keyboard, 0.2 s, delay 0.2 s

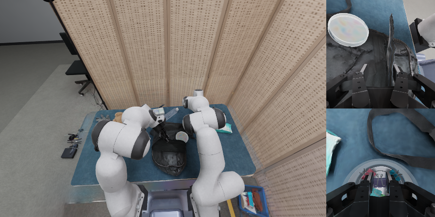R 291 1062 708, 5 93 -36, -99 0 -14, 22. L -4 955 488, 53 75 -38, -6 -42 -91, 44. Camera 1091, -3 77 64, 100 3 0

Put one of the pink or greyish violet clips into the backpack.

R> a1 r28 w7 x22
